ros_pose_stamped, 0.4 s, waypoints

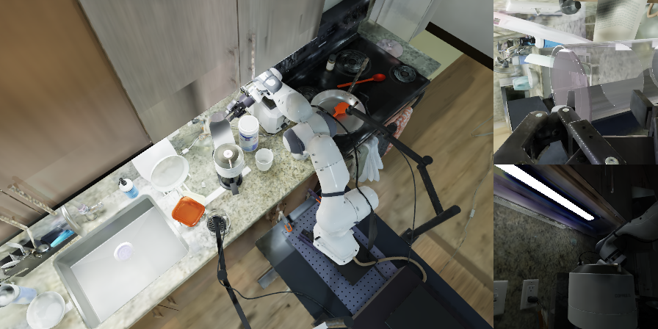R 752 18 209, 9 90 -43, -3 -43 -90, 58. Camera -83 552 1556, 37 -29 -89, -63 -77 -1
pose: {position: {x: 0.7522, y: 0.0182, z: 0.2094}, orientation: {x: -0.845, y: 0.040, z: -0.031, w: 0.532}}
gripper: {position: 0.0579}

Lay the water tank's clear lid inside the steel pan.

pose: {position: {x: 0.7501, y: 0.0160, z: 0.2324}, orientation: {x: -0.846, y: 0.035, z: -0.022, w: 0.531}}
gripper: {position: 0.0416}
